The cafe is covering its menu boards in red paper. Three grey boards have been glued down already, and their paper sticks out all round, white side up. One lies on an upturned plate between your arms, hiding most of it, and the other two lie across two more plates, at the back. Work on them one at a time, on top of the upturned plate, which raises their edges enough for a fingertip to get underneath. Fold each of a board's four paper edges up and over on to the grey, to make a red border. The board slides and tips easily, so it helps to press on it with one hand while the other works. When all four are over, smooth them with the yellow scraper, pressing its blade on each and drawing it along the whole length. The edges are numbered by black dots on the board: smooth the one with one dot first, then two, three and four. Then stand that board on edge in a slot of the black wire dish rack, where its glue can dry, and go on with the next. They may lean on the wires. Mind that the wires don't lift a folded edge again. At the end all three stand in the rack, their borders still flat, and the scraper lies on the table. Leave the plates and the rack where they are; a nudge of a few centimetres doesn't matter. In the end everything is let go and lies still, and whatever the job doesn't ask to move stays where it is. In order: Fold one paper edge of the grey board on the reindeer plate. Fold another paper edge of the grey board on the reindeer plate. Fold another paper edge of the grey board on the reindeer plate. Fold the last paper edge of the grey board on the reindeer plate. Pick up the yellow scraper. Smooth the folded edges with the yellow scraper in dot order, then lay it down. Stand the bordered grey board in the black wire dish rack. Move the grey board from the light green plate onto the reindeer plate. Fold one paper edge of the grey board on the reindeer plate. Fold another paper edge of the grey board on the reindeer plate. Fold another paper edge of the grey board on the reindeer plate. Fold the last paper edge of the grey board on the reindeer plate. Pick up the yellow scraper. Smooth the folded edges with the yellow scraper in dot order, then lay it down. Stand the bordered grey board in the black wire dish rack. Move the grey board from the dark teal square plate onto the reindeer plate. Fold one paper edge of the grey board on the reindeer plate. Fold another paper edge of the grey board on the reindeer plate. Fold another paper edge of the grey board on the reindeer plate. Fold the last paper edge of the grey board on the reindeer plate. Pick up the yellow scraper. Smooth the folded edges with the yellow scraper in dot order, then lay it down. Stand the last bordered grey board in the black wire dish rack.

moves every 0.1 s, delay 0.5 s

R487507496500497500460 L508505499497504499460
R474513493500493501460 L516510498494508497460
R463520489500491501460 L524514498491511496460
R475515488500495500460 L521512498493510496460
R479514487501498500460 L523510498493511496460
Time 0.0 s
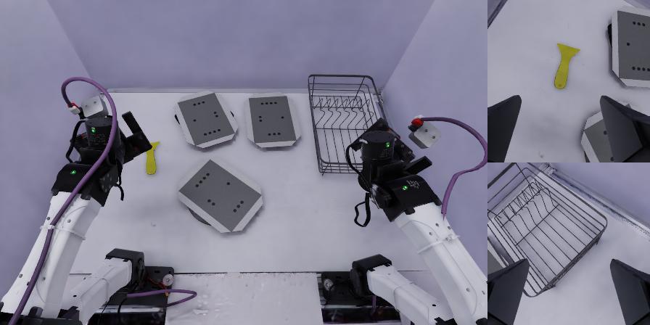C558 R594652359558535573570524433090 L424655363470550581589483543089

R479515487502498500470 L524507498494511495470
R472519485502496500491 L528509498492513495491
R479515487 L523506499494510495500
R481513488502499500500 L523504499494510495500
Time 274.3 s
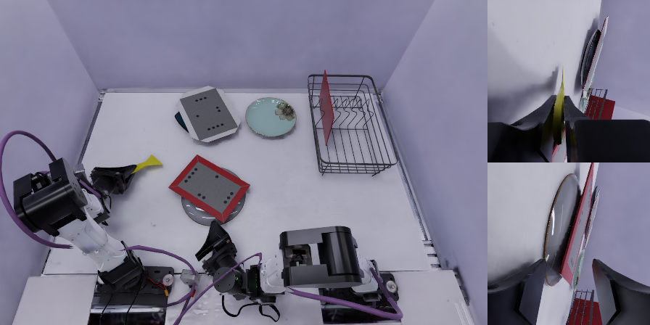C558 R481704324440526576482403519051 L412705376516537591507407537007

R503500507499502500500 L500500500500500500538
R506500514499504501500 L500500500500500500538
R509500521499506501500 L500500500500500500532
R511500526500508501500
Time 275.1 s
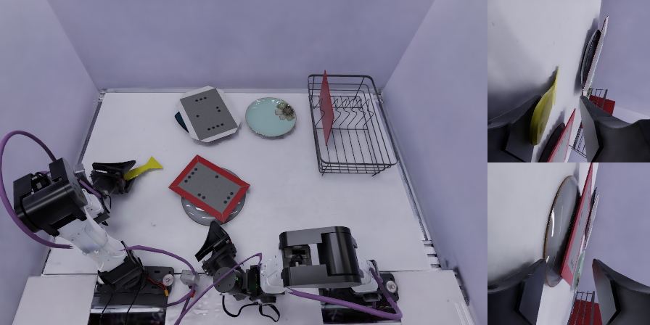C558 R482704325440526576483403520051 L412705376516537591507407537044

R503500508 L495505487472500509500
R502500506 L497513481468499507500
R502500506 L498515477467499507500
R502500506 L497513476468499508500
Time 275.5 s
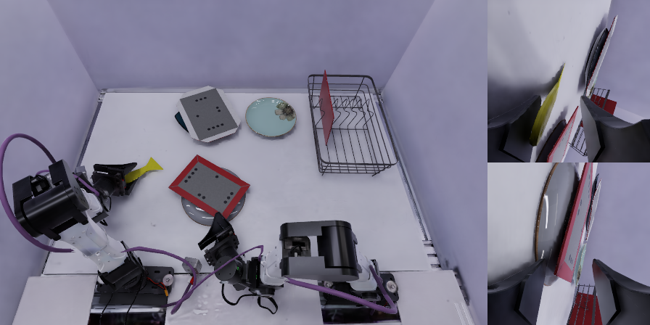C558 R485704332446526580485403521051 L412705374517546587506411545044

R501500504 L496509476469500509500
L495506476469500509500
L495494480477500507500
L496487483484500506500
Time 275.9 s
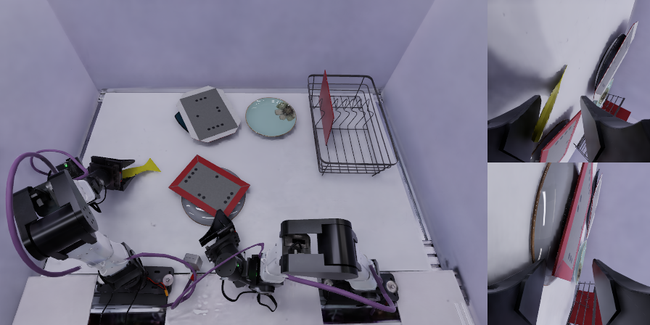C558 R485704333446526580485403521051 L411705373514566574511425565044

L498484484489500504500
L499486488493501504500
L498482493497501504500
L497481496499501504500
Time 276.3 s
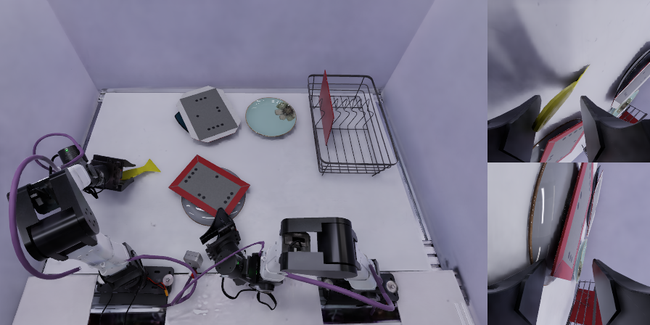C558 R486704334447526581485403521051 L411706370511581558514441580044

L497481497500501504500
L496480498500501505500
L496481499501501505500
L496481499500501505500
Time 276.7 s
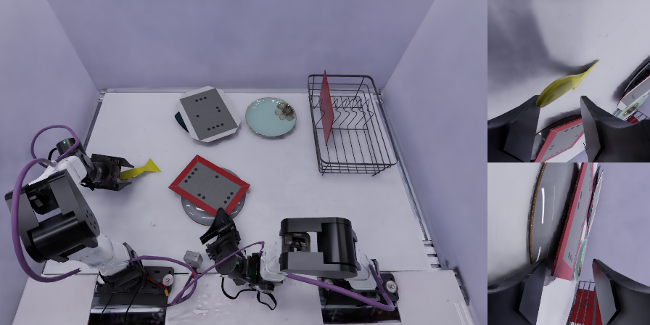C558 R486704334447526581485403521051 L411703367511587548513451586044

L496482499500502504500
L496484499500502504500
L497487498501501504500
L497490497501501504500
